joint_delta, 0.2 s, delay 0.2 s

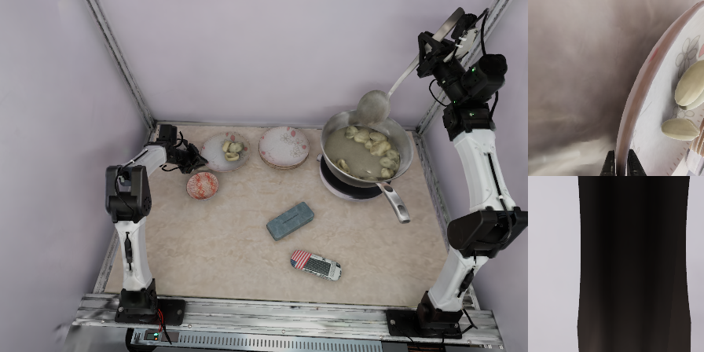R joints 1 115 127 5 -23 10, 579 -321 531, 88 41 26, 44 -90 -6, 9. L joints 2 134 100 -30 35 -42, 536 319 30, 37 -56 -74, 43 -61 67, 6. Camera -127 42 965, 54 4 -84, 5 -100 -1

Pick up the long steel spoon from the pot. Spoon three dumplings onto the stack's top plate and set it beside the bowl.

R500500500500500500491 L501497499502502497521
